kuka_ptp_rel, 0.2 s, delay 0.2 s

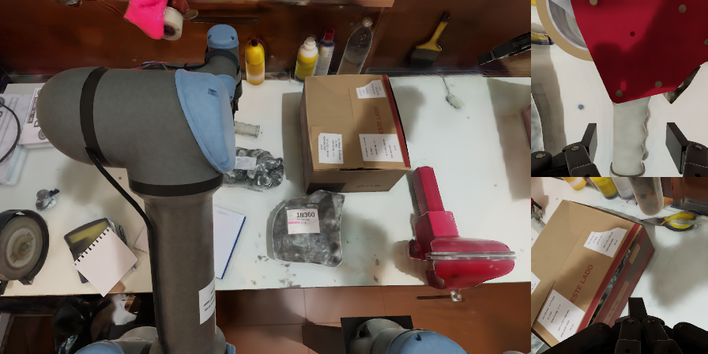R joints -116 -120 -73 -74 125 -51, 638 -553 377, 29 49 -82, 47 -82 -33, 0. L joints -93 -136 -83 -51 90 -84, 701 83 85, -1 0 -100, 98 -18 -1, 60. Camera 82 6 890, 44 -3 -90, -3 -100 2

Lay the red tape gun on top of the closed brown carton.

R: GRIP(0.1)
L: PTP_REL {A1 -0.01, A2 -0.59, A3 -0.10, A4 0.70, A5 0.00, A6 -0.01}
L: GRIP(59.7)
